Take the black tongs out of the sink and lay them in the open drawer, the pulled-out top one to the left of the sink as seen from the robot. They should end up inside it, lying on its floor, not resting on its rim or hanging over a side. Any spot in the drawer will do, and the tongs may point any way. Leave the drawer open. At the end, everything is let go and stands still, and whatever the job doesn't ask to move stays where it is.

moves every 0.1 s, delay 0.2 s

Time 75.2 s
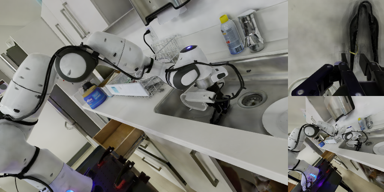C522 R518645421499600500435500576029e432506388

R502504501500501499495
R502503501500501499489
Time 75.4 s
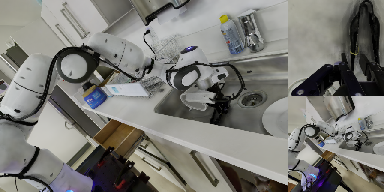C522 R519646421499600500435500576028e432507388

R502502502500501499493
R502502502500501499478
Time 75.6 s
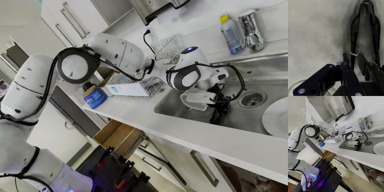C522 R519646421499600500435500576023e433507389

R502502501500501499484
R501502501500501499485
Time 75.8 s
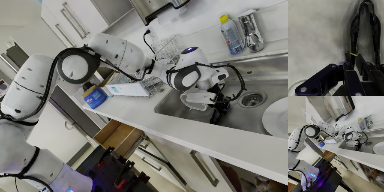C522 R519646421499600500435500576016e433508389

R501501501500501499494
R501501501500501499494
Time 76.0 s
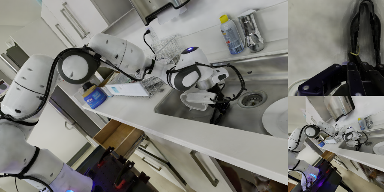C522 R519646422499600500435500576007e433508389

R501501501500501499494
hold
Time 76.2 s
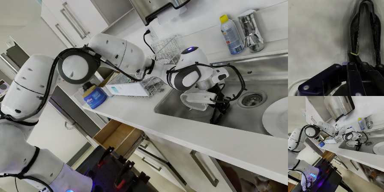C522 R519646422499600500435500576006e433508389

hold
hold
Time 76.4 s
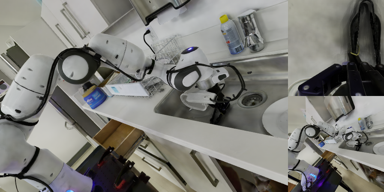C522 R519646422499600500435500576006e433508389

hold
hold
